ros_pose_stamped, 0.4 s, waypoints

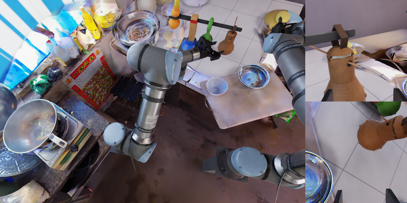R 620 -391 280, 42 29 -86, 86 17 48, 60. L 646 -169 197, 57 -80 -20, -82 -58 -4, 79. Camera -108 3 973, 38 19 -91, 21 -97 -11
right_pose: {position: {x: 0.6203, y: -0.3912, z: 0.2799}, orientation: {x: 0.591, y: 0.761, z: 0.254, w: 0.082}}
right_gripper: {position: 0.0602}
left_pose: {position: {x: 0.6457, y: -0.1691, z: 0.1973}, orientation: {x: 0.682, y: -0.368, z: 0.568, w: 0.277}}
left_gripper: {position: 0.0794}

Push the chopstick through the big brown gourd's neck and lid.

finished: true
